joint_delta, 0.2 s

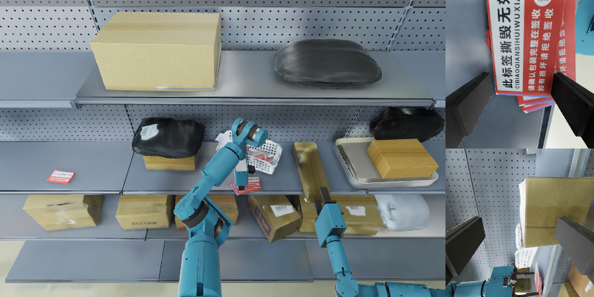R joints 145 -108 -13 61 -32 -81 16, 590 73 70, 99 12 0, 0 -1 -100, 72. L joints -153 -80 138 -54 -49 96 50, 663 362 20, 4 -7 -100, -99 -16 -3, 59. Torso joints 385. Base. Camera 17 353 873, 69 9 -72, 12 -99 0

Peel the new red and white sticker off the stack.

L500500500500500500500510 B500500500
